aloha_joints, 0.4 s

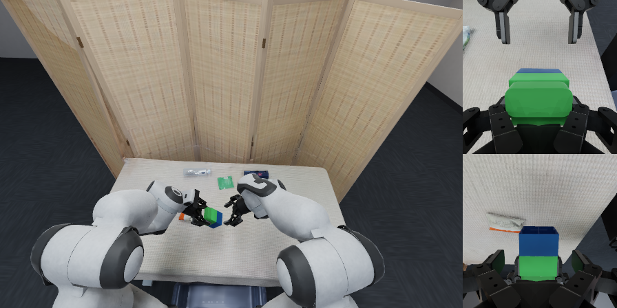R joints 26 -9 -13 -150 62 132 10, 399 -32 200, -1 70 -71, -100 -1 1, 85. L joints -23 -7 13 -150 -64 131 85, 399 52 177, -1 -71 -71, -100 0 1, 60. Camera -114 -40 1139, 70 -1 -71, 1 -100 2
[-0.401, -0.114, 0.226, -2.626, -1.120, 2.286, 1.480, 0.70, 0.453, -0.162, -0.227, -2.619, 1.089, 2.306, 0.181, 1.00]

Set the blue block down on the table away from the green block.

[-0.402, -0.120, 0.225, -2.630, -1.119, 2.292, 1.478, 0.23, 0.509, -0.075, -0.205, -2.603, 1.226, 2.360, 0.094, 1.00]
